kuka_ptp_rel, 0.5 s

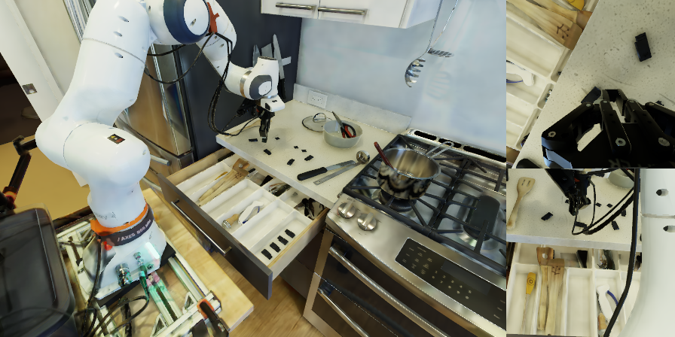R joints 17 37 -8 -103 10 140 63, 648 104 55, 0 2 -100, 87 49 1, 17. Camera -77 -525 638, 56 55 -62, 69 -72 -1

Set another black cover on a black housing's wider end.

PTP_REL {A1 1.72, A2 4.62, A3 2.92, A4 6.93, A5 -2.73, A6 -1.83, A7 -7.42}
GRIP(0.1)
